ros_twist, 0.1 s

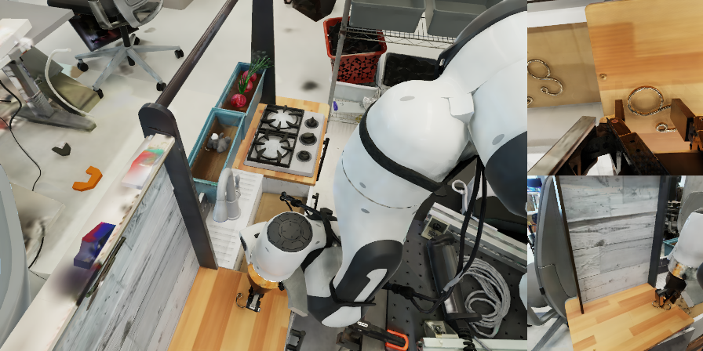R 566 83 133, 20 -5 -98, 2 100 -5, 48. Camera 453 380 945, 19 -61 -77, -95 -30 0

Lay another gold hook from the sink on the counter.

twist: {linear: {x: -0.009, y: 0.003, z: 0.108}, angular: {x: 0.00, y: 0.00, z: 0.00}}
gripper: {position: 0.048}
